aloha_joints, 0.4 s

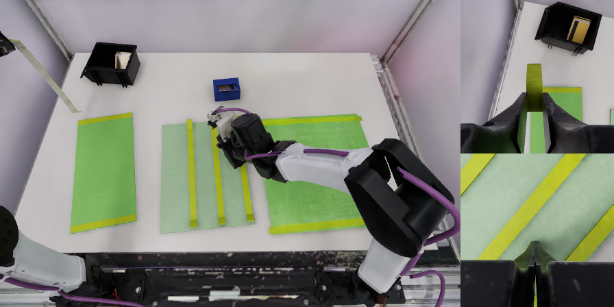R joints 40 111 60 9 -3 -4, 354 10 23, 52 53 -66, 72 -70 1, 0. L joints 22 98 112 -45 8 5, 444 461 332, 83 17 -53, 20 -98 1, 16. Camera 3 8 709, 45 -1 -89, -1 -100 1
[0.378, 1.713, 1.948, -0.789, 0.145, 0.092, 0.19, 0.694, 1.930, 1.050, 0.155, -0.057, -0.071, 0.00]

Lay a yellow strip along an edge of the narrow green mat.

[0.373, 1.713, 1.948, -0.778, 0.138, 0.093, 0.00, 0.692, 1.941, 1.036, 0.111, -0.058, -0.072, 0.00]
